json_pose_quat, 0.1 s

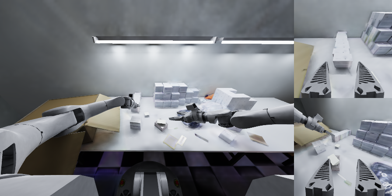R 440 -214 151, 64 54 -54, 64 -76 0, 108. L 645 166 108, 77 -3 -64, -3 -100 0, 118. Base. Camera -118 25 654, 86 0 -50, 0 -100 0
{"right": {"position": [0.440, -0.214, 0.151], "rotation": [0.164, -0.825, -0.301, -0.449], "gripper": 0.108}, "left": {"position": [0.645, 0.166, 0.108], "rotation": [0.009, 0.906, -0.014, 0.423], "gripper": 0.118}, "base": [0.000, 0.000, 0.000]}

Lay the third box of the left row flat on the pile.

{"right": {"rotation": [0.164, -0.826, -0.301, -0.448]}, "left": {"position": [0.648, 0.167, 0.102], "rotation": [0.006, 0.906, -0.014, 0.422], "gripper": 0.120}}
